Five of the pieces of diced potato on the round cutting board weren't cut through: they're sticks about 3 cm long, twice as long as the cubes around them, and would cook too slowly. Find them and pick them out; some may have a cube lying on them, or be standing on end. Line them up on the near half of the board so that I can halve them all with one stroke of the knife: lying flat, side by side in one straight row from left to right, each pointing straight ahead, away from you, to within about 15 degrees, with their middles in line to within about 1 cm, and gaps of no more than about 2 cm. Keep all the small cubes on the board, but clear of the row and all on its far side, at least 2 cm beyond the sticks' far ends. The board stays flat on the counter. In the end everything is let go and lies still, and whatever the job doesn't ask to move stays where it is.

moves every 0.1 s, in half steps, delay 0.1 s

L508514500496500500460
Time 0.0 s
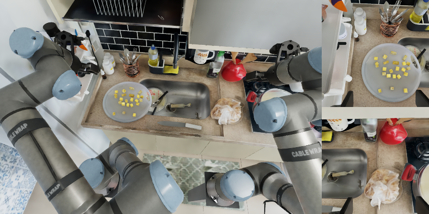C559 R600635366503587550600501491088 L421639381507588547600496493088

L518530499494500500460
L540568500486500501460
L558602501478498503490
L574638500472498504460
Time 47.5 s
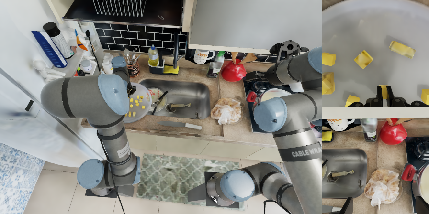C559 R600635366503587550600501491088 L446737414500600500599500511010

hold
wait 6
L500500498500500500524
L500502498500500500524
L500500498500500500524
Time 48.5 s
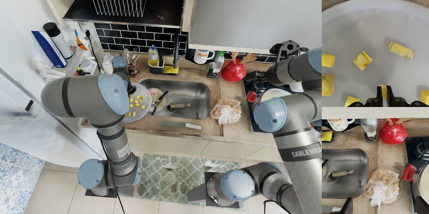C559 R600635366503587550600501491088 L446737414500600500599500511010

L500500498500500500524
L502486506500506500522
L503470514502510500500
L515456553510540497500
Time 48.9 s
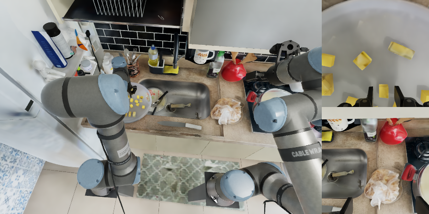C559 R600635366503587550600501491088 L446736414500600500600500510034

L525444591520566497500
L530454602522576497512
L530468604522576499512
L522484577516556499512
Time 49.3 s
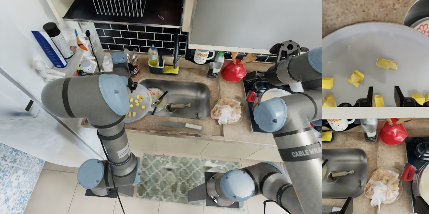C559 R600635366503587550600501491088 L449731424502600507599499485034

L515492551512536499512
L508496530506520500507
L505498516504510500500
L502500508
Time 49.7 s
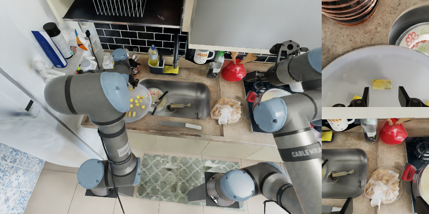C559 R600635366503587550600501491088 L451730430504599511595500470046

L500500504
hold
hold
hold
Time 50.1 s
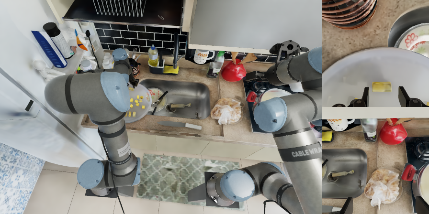C559 R600635366503587550600501491088 L451730431504599511595500469046

hold
L500514500
L500528500
L500538500
L500546498
L500542496
